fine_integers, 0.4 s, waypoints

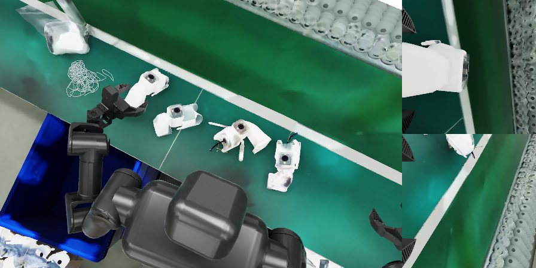R 269 -537 619, 70 42 -58, 52 -85 0, 94. L 387 387 474, 80 -33 -50, -38 -92 0, 94. Camera 85 20 1554, 20 7 -98, 34 -94 0
26886,-53706,61948,-24919,-7072,-12932,9440,38678,38716,47405,25101,-5007,14532,9440

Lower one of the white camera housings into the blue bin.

26886,-53706,61948,-24919,-7072,-12932,9440,39911,38376,46734,25130,-5058,14576,9440
